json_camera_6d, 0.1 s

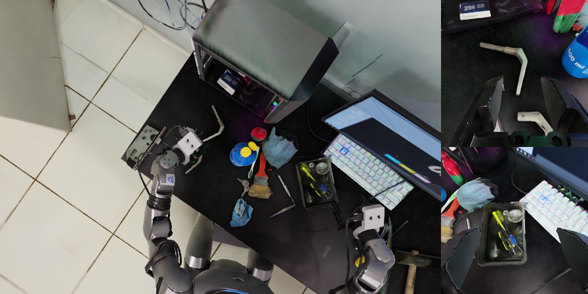R 361 148 839, -16 -73 67, 99 -15 7, 82. L -57 -22 950, 62 -44 65, 62 78 -7, 41. Camera 1022, 0 -6 -100
{"right": {"position": [0.361, 0.148, 0.839], "rotation": [-0.053, -0.667, -0.743, 0.986, -0.155, 0.069], "gripper": 0.082}, "left": {"position": [-0.057, -0.022, 0.950], "rotation": [0.474, -0.449, -0.757, 0.622, 0.779, -0.072], "gripper": 0.041}}

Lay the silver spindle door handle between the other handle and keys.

{"right": {"position": [0.361, 0.148, 0.839], "rotation": [-0.053, -0.667, -0.743, 0.986, -0.155, 0.069], "gripper": 0.082}, "left": {"position": [-0.040, -0.028, 0.963], "rotation": [0.522, -0.427, -0.738, 0.577, 0.815, -0.063], "gripper": 0.041}}
